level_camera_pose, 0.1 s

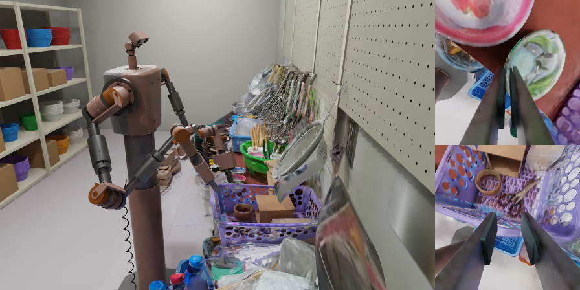R -9 605 1163, 48 87 14, 28 0 -96, 26. L 71 774 1554, 30 91 -29, 63 -42 -65, 4. Camera 819, 0 34 94, 100 0 0
R498651541548587514528500404026 L518694639530591471563458435004

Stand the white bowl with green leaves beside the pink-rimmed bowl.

L518695638530591470563457435000
